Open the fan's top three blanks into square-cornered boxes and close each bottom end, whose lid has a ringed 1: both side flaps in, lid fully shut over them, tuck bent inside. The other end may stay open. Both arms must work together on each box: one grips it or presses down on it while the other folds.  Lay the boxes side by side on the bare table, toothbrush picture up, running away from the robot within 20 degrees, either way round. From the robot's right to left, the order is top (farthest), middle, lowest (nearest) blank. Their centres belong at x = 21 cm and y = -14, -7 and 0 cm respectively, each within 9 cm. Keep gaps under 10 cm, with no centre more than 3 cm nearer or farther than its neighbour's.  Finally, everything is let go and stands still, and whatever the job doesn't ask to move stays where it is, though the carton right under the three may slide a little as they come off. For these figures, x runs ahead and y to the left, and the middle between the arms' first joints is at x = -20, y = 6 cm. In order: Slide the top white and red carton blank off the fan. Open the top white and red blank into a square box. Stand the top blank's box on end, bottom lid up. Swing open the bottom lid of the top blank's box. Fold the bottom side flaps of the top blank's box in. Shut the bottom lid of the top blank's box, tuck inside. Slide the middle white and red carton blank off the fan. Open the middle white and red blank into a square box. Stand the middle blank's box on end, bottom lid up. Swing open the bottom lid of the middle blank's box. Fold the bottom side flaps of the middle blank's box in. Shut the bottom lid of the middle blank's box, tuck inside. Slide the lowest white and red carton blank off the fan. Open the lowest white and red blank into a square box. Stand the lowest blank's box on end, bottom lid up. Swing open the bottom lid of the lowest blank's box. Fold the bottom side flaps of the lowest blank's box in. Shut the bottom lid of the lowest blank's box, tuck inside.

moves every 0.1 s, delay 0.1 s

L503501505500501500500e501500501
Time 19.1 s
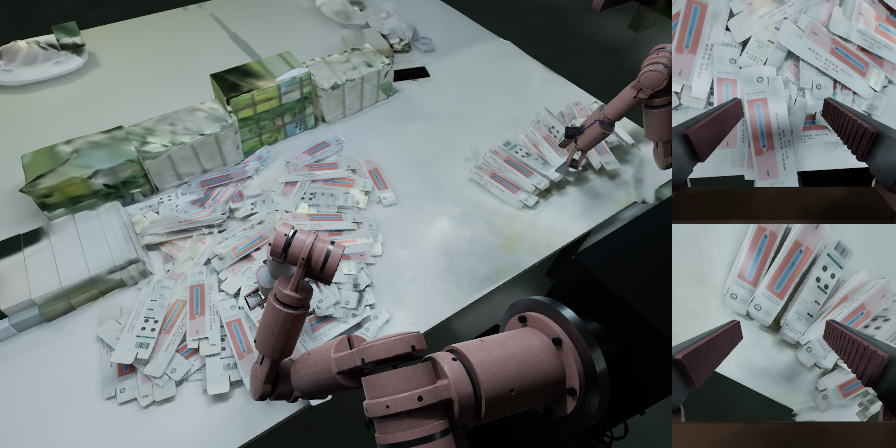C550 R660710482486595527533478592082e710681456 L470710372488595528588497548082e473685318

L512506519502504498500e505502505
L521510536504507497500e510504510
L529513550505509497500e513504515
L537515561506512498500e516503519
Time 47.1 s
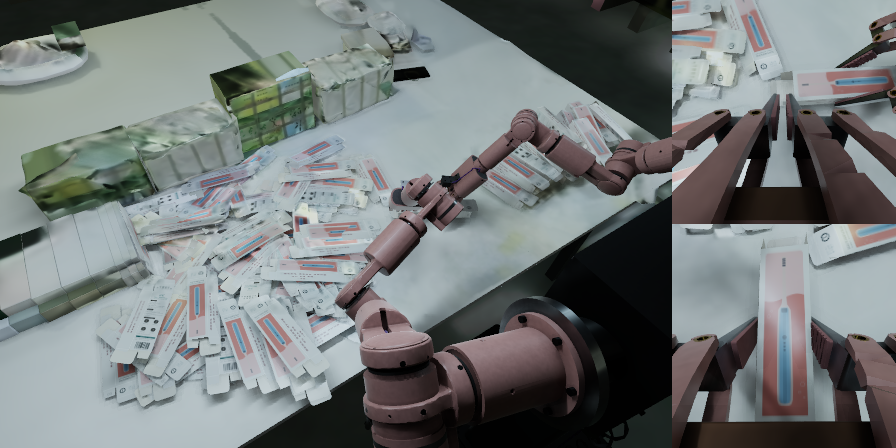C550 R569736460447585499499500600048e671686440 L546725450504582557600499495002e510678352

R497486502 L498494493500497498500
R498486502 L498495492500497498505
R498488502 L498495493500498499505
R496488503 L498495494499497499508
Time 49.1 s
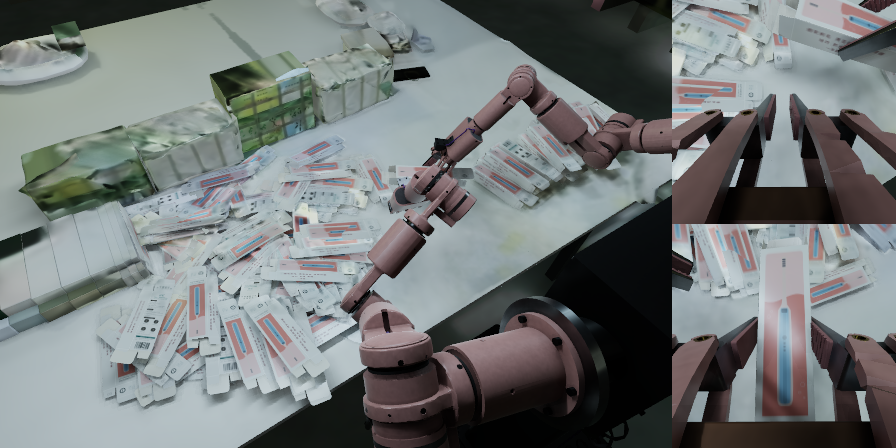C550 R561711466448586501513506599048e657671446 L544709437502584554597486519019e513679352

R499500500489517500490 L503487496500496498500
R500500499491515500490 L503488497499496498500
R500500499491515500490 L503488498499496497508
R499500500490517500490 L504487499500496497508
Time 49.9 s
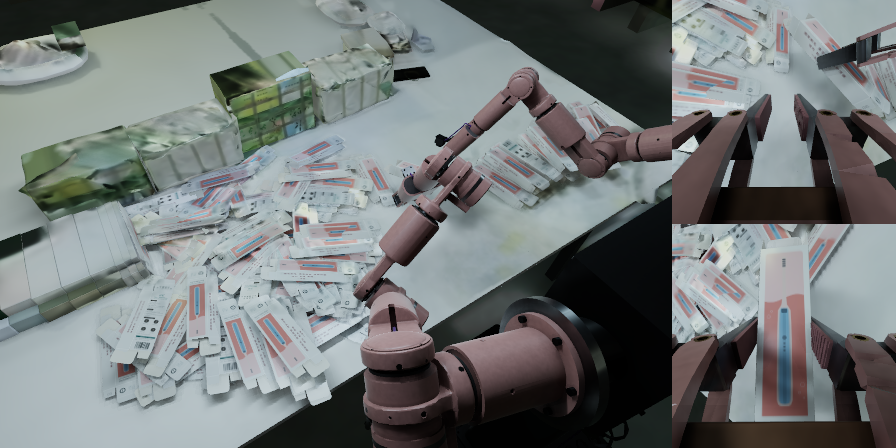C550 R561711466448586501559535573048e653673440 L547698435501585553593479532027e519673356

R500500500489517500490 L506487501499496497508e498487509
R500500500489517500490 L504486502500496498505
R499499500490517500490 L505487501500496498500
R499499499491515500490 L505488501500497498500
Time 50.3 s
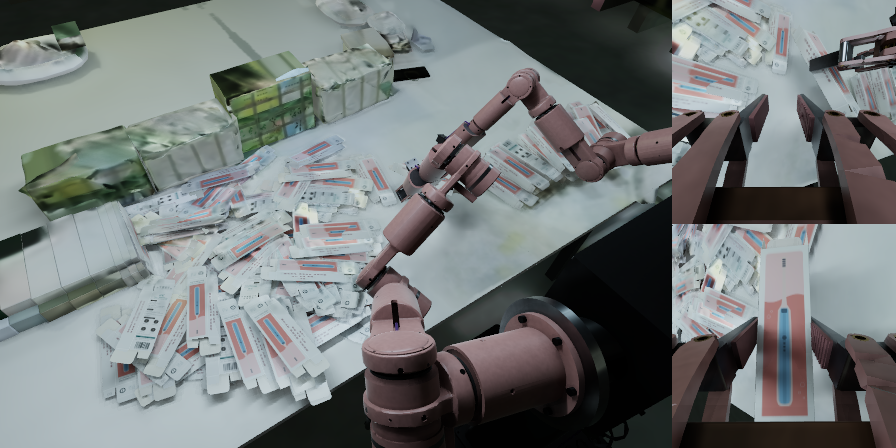C550 R561711466449586501576545548048e651673437 L549693436500585552589476538033e520669359

R500500499490515501490 L505488502500497497500e498487507
R500500500489517501490 L505488503500496497500e497485508
R500500500490517500490 L504487504500496498500
R499500499490517500490 L505487503499496498500
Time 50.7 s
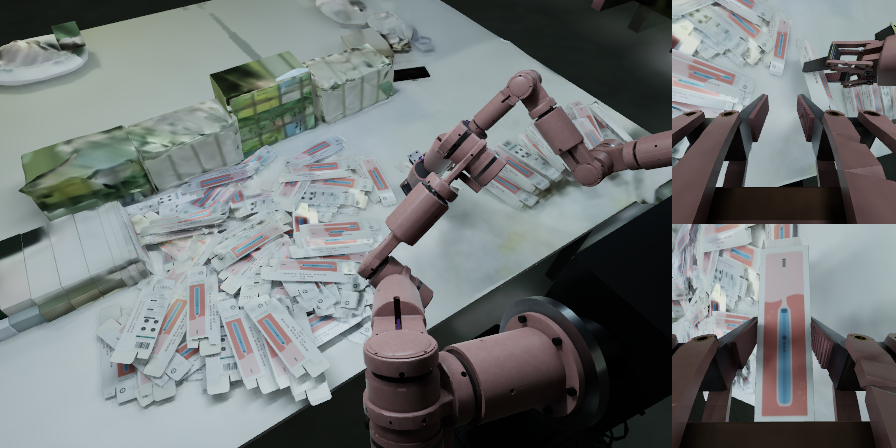C550 R561711466448586501585551516048e649674434 L552687437501585552585472544033e522663362

R499500499490515500490 L505488503499496498500
R500500499491514500490 L506489504500496498500
R500500499491515500490 L506490504500496498500e497485506
R499500499491514500490 L506490504500497498500e495484507
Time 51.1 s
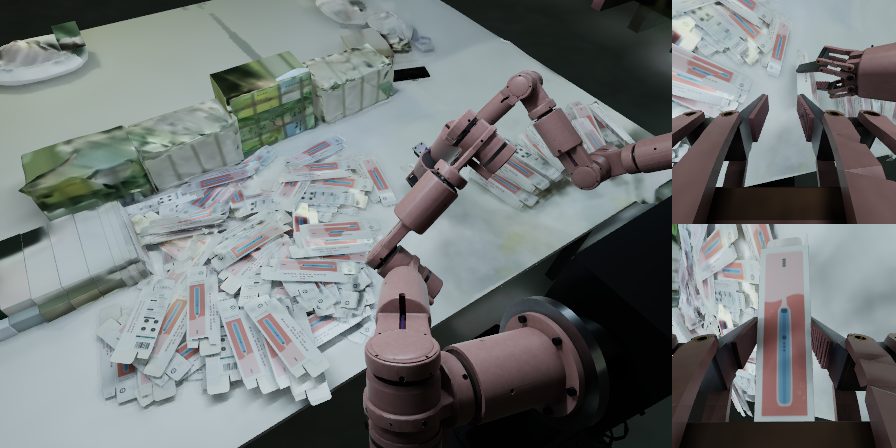C550 R561711466449586501585551491048e647674431 L554683438501586551582470549033e524659363

R499500500492513500490 L503490504500497499500
R500499500493512501490 L503491504499497498500
R500499499494510501490 L504493503499498498500
R500500499495507500490 L503494502
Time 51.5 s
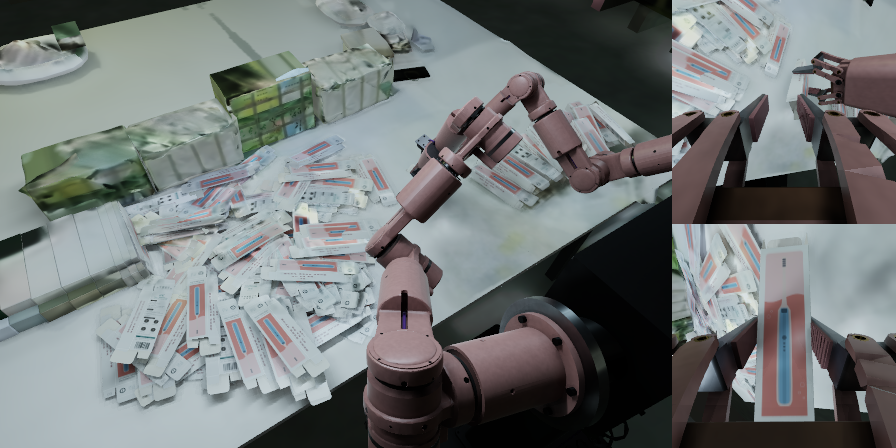C550 R561711466448586501581550470048e645673429 L555680440500586550579469553033e524654365

R499500500495507500490 L503495502500498499500
R499500500495508500490 L503495503e496490503
R500500499496507500490 L503495503500498499500e494490503
R500500500496506500490 L501495503
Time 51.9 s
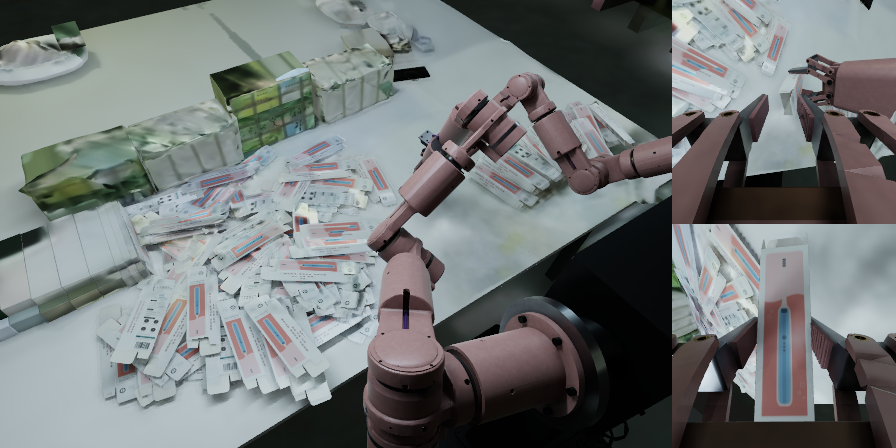C550 R561712465448586500577547458048e644673427 L557677441501587550577467555033e524651366

R500500500496506500490 L502496502500499499500
R500499500497505500490 L502497501
R499500500498504500490 L502497501500499500500
R500500500498504500490 L501497502
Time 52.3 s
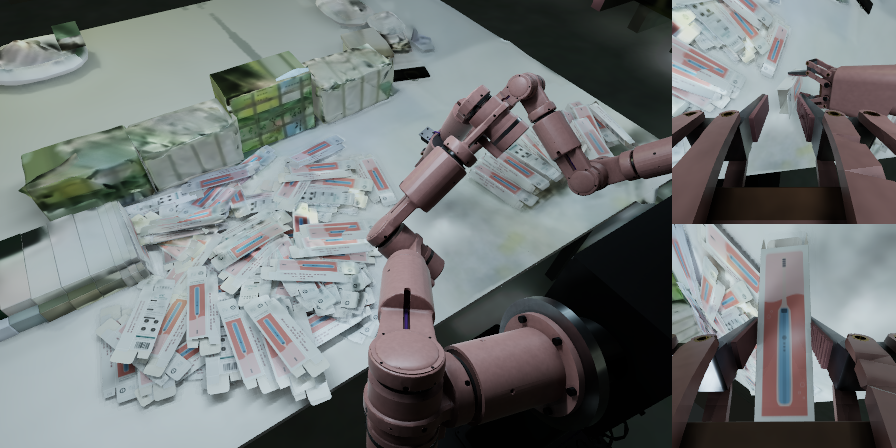C550 R561712465449586500574544449048e643673426 L557676441500587550576467557033e524649367

R500500499497504500490 L501497502500499499500
R500500500497504500490 L502497501
R500499500498503500490 L502498501e496494502
R500500500499503500490 L501498501500499500500e496493502
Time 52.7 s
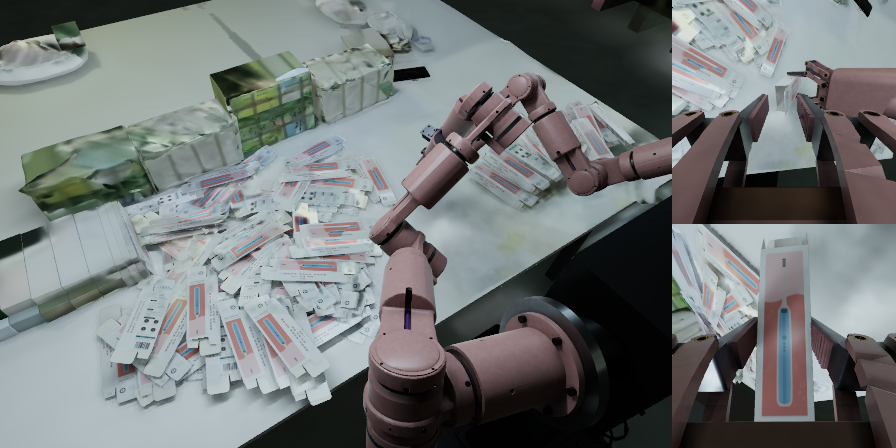C550 R561712465449586500571542443048e642672425 L559675442502587550575466557033e525647367

R500500500499503500490 L499498501
R499500500498503500490 L501498501500499499500
R499500500498503500490 L501498501
R500500500498503500490 L501498501
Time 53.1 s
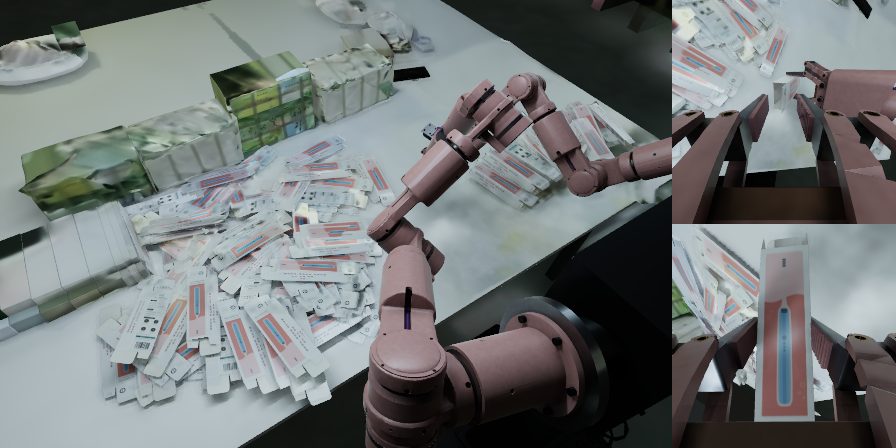C550 R561712465449586500568541439048e642672425 L558674442501587550573466559033e524645367

R500500500498503500490 L501498501500499500500
R500500500498503501490 L501498501
R500500500498503501490 L502498501
R500500500498502500490 L501498501500499499500
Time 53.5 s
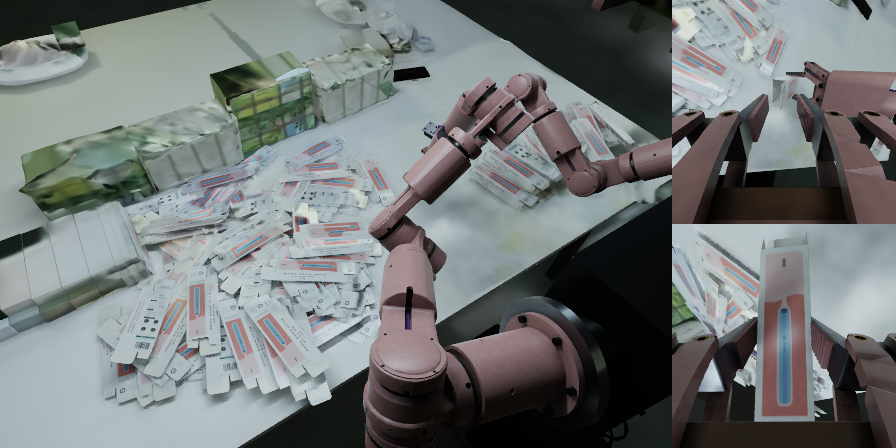C550 R561711465448586500565539435048e642672424 L559674443500587550573466559033e525645368

hold
hold
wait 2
L500506501502502498495
L500512501505503497495
